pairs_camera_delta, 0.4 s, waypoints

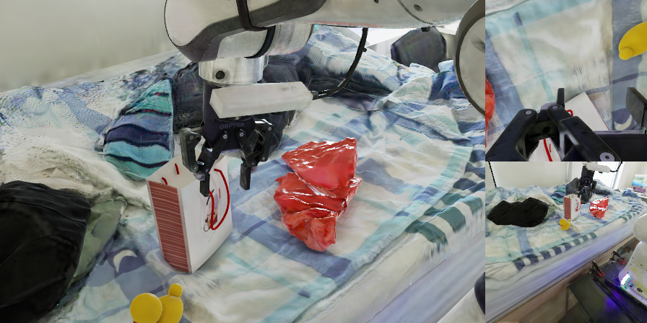R -27 38 904, -6 92 38, -89 13 -44, 63. Camera 652, 0 -88 -47

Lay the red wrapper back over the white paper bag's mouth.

position x=+124 y=-44 z=+98 rotation rx=+2.1 ry=+25.7 rz=+10.4 grip=-1
